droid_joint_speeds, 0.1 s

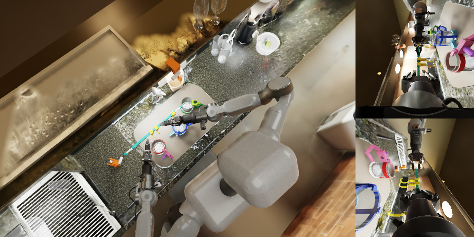R joints 6 23 -78 119 -30 2 27, 415 29 210, 44 90 1, 0 -1 100, 12. L joints -72 27 146 -134 50 3 -16, 384 139 211, 79 -61 0, 1 1 -100, 25. Camera 132 133 1272, 23 -18 -96, -62 -79 0

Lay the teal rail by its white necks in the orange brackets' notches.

[0.00, 0.00, 0.00, 0.00, 0.00, 0.00, 0.00, 1.00, 0.84, 0.09, -1.28, -0.41, -0.78, -0.38, 0.71, 0.72]
